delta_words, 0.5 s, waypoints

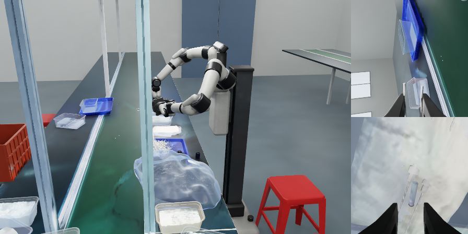R -136 761 2145, 1 100 1, 26 0 -96, 19. L -143 618 1897, -51 23 83, 17 97 -17, 13. Camera 833, 0 34 94, 100 0 0

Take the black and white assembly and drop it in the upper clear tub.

R left 1 up 102 away 1 tipnear 2 open 1 L right 34 down 11 away 96 tipaway 9 cw 9 tipleft 6 close 6
